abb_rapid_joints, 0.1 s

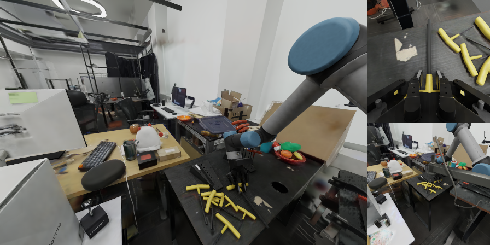R joints -199 -39 103 -121 -85 187, 475 2 23, -49 25 -83, 46 89 0, 27. Camera 332 527 568, 71 -61 -36, -65 -76 1
MoveAbsJ [-198.7,-38.7,103.2,-121.1,-85.4,187.0], vmax, fine, tool0;
g_MoveTo 27.3;

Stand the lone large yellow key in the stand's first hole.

MoveAbsJ [-198.8,-39.1,103.1,-120.7,-85.4,187.0], vmax, fine, tool0;
g_MoveTo 0.3;
